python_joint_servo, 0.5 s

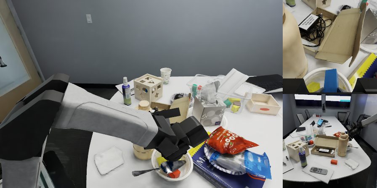R joints -30 115 80 -26 -45 -68, 444 -150 112, 65 45 -61, 68 -70 21, 28. Camera 123 -333 569, 59 62 -52, 70 -71 -4
arm.servo_j([-0.523, 2.000, 1.394, -0.457, -0.792, -1.183])
arm.gripper.move(0.028)

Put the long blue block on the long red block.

arm.servo_j([-0.530, 1.939, 1.356, -0.442, -0.788, -1.169])
arm.gripper.move(0.022)
